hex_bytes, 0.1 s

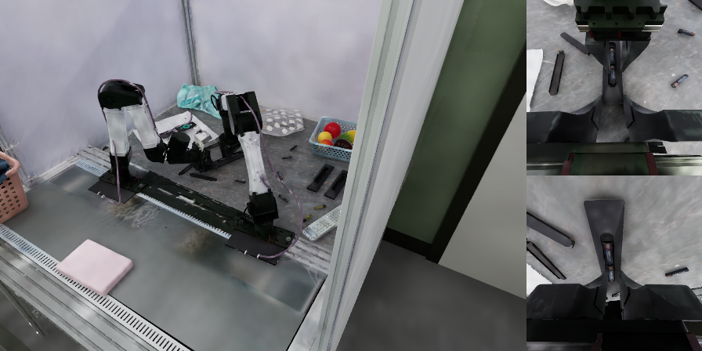R -153 872 1190, 7 100 4, 55 -1 -83, 20. L -215 884 1153, 76 37 53, 57 0 -82, 44. Camera 902, 0 64 77, 100 0 0

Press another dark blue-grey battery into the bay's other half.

80D7FD7FC80780B7FEC69800800800800800800FFF
